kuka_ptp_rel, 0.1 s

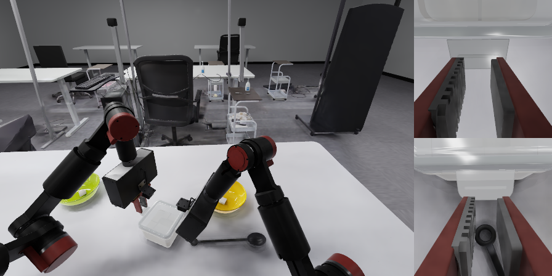R joints 155 -119 -103 -67 16 113 -27, 443 58 65, 17 40 -90, 92 -39 0, 13. L joints -146 -98 130 -86 -40 129 54, 501 197 77, -1 -2 -100, -92 38 0, 15. Torso joints 397. Base. Camera 100 2 541, 86 0 -50, 0 -100 0

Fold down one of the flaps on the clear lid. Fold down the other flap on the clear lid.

R: PTP_REL {A1 -0.03, A2 -0.02, A3 -0.03, A4 0.05, A5 -0.04, A6 -0.11, A7 0.00}
R: GRIP(12.3)
L: PTP_REL {A1 0.18, A2 0.05, A3 0.00, A4 0.00, A5 0.00, A6 -0.06, A7 0.00}
L: GRIP(14.5)
